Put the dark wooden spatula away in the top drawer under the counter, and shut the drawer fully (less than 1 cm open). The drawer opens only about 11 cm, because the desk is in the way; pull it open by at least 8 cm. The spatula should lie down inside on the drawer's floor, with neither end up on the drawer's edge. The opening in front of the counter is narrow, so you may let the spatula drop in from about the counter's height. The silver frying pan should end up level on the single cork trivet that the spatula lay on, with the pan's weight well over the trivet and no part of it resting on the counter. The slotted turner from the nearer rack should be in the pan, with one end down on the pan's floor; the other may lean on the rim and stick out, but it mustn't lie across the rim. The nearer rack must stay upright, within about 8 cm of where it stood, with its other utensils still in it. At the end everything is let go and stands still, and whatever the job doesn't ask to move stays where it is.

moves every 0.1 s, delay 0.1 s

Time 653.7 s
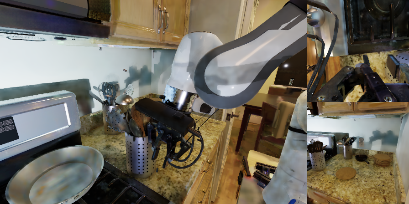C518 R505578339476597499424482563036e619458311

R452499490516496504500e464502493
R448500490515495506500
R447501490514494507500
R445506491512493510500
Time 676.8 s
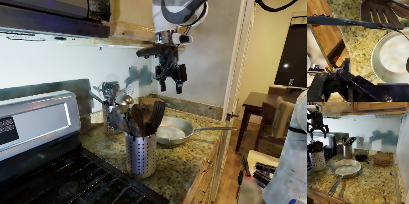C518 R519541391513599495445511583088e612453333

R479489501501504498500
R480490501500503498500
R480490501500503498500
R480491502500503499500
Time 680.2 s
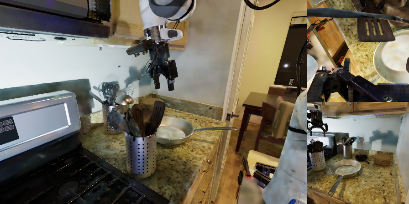C518 R512538389517598494452514586088e605454337

R490534492
R489529493
R488527494
R488524496
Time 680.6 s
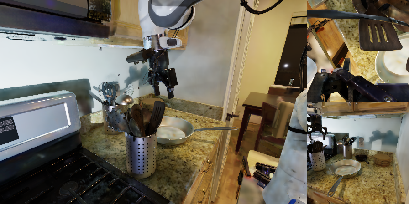C518 R512545386518598494451514586088e605454338

R489522497
R489520497
R489518497
R489516497
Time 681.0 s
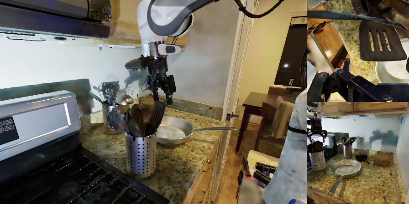C518 R511551385518598494451514586088e604454338

R490515498
R490514498
R490514498
R490512499
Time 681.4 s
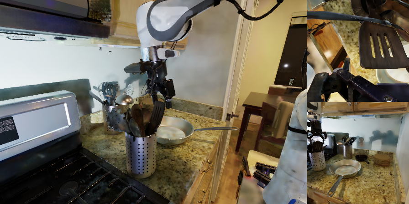C518 R511554385518598494451514586088e603454339

R490509499
R491507500
R491505500
R491504500
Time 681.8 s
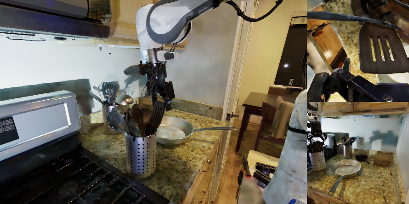C518 R510555384518598494451514586088e602454339

R493504500
R495503500
R497501501
R498499501
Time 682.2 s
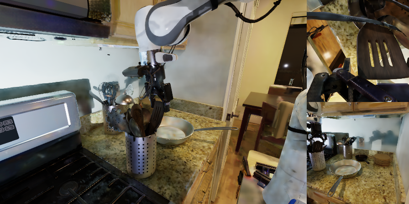C518 R509557384517598494451513586088e601454340

R498498501
R499498501
R499498501
hold
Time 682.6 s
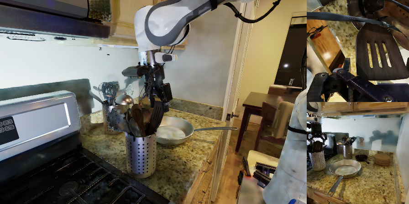C518 R508557384517598494451513586088e601454340

hold
hold
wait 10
R501500499500500499460
R501500499500500500460
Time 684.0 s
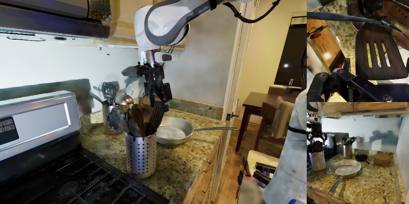C518 R508556384517598494451513586087e601454340

R500500500501500500460
R500500500501501500460
R500500500501501500460
R500500500501501500460
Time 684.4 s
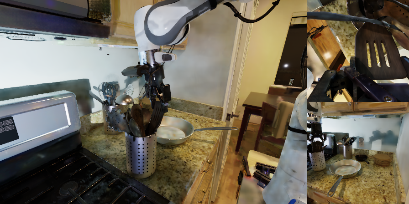C518 R508556384517598494452514586073e601454340

R500500500501500500460
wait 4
R506481508
R512462515
R518443522
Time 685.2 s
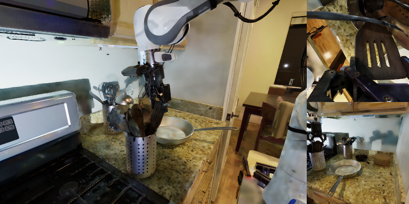C518 R508555384518598494452514587073e601454340

R522431526
R524426527
R524427526
R523430525499497501490
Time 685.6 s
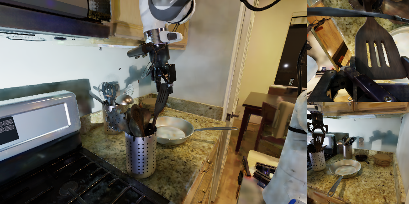C518 R514537391518598495454512588073e606454337

R522432525498497500490
R521433525498497500490
R521433526498496500490
R515453519498496500490
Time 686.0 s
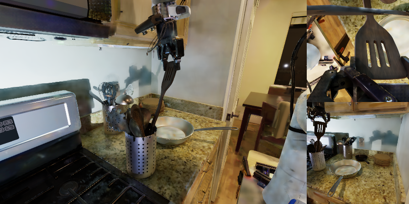C518 R520517398518598496455512588073e608453336

R509472512498496500490
R503490507498496500490
R501498504498496499490
R501500504498496499490
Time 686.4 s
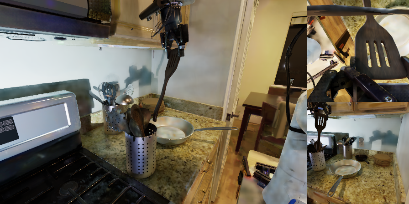C518 R523508401517599496455511588073e608453337

R501500504498497500490
R500499503
R500499502
R500498499
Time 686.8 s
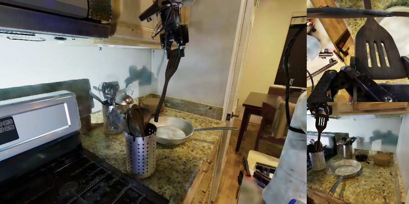C518 R523508402518598495452513587073e608453338

R499499498
R499499497
R500500497
R500500498
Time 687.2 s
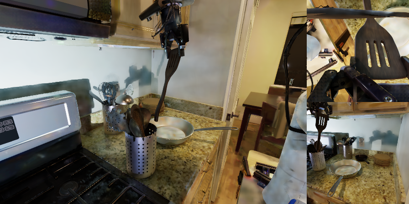C518 R523508402517598495452513586073e608453338

hold
hold
R510501510
R520501521
R528501532
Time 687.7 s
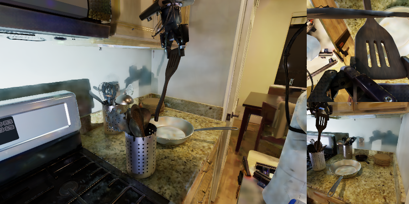C518 R524507403517598494452513587073e608453338

R526501529
R528507529501500501490
R528514529501501503490
R531519532501501505490
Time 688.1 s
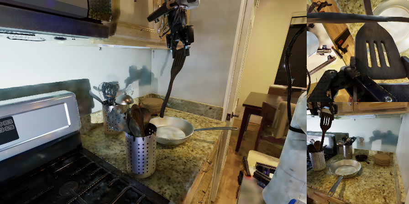C518 R531508411516598492453515587073e609453339

R525517527502501505490
R523524523501502508490
R519531520501503511490
R519538519500504514490
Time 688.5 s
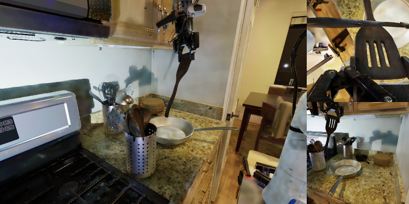C518 R538513420512599491455514588073e611453339

R516533513500504513490
R516534512500504514490
R516535512500505515490
R517539515500506516490
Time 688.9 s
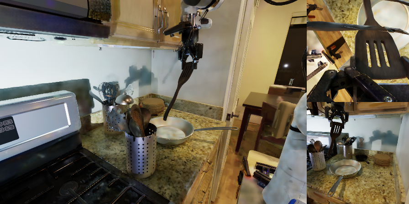C518 R543522426502599489457511590073e614453338

R515532511500505513490
R515533512500505514490
R514534513500505515490
R516537516500506516490
